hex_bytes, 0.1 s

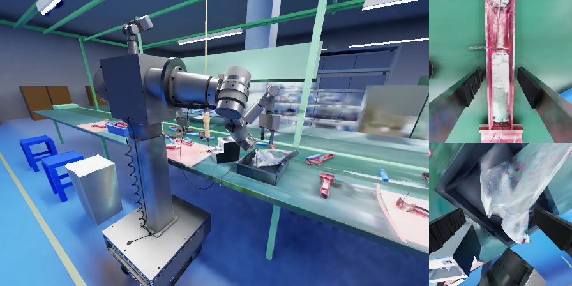R 331 334 965, -1 100 -7, 24 -7 -97, 96. L -327 501 1763, 18 95 25, 81 0 -58, 50. Camera 518, 0 34 94, 100 0 0

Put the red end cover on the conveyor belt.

80080080080080080000481A8007B38008008007BC
